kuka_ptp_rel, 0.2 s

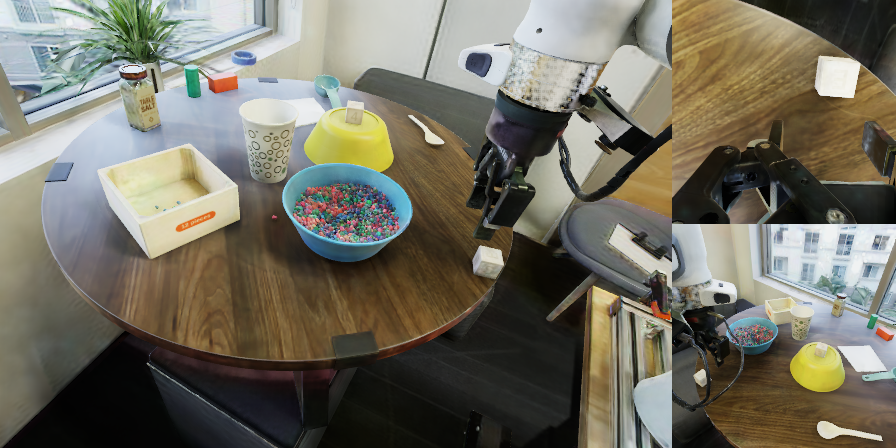R joints 50 -29 -38 -144 -20 119 3, 404 71 75, 0 0 -100, -38 92 0, 58. Camera 407 512 376, 31 -68 -66, -86 -50 12

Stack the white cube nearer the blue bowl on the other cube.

PTP_REL {A1 -0.42, A2 -1.08, A3 0.84, A4 -2.09, A5 -0.45, A6 0.90, A7 1.27}
GRIP(57.9)
